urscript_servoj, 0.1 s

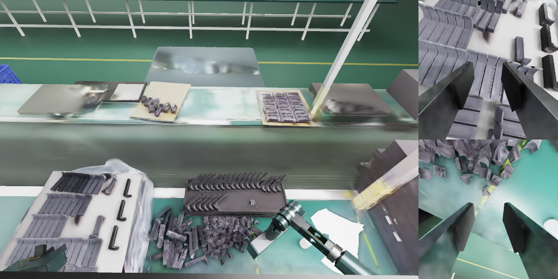R joints -87 72 49 -92 15 82 6, 318 -216 108, 0 0 -100, 56 -83 1, 35. L joints -40 -95 77 -119 -18 30 8, 283 555 179, 64 8 -76, 21 -97 7, 34. Torso joints 392. Base. Camera 109 2 1003, 66 0 -75, 1 -100 1
servoj([-1.5271, 1.2593, 0.8517, -1.5995, 0.2596, 1.4282, 0.1073]) # right
rq_move(142) # right
servoj([-0.6953, -1.6508, 1.3356, -2.0775, -0.3122, 0.5172, 0.1374]) # left
rq_move(146) # left
set_torso([0.392])
set_base([0.000, 0.000, 0.0000])

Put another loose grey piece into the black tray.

servoj([-1.5271, 1.2700, 0.8505, -1.5581, 0.2511, 1.3943, 0.1011]) # right
rq_move(139) # right
rq_move(147) # left
